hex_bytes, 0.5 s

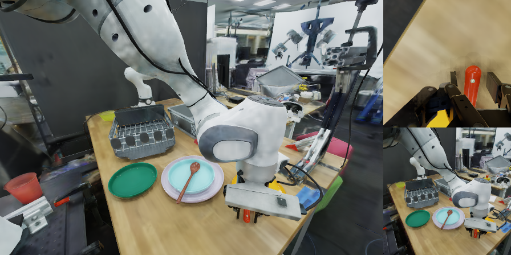R 139 428 291, 0 100 0, -95 0 31, 42. Camera 447, -2 43 90, 100 5 0

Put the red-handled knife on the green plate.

7FC7FE7ED800800800FFB
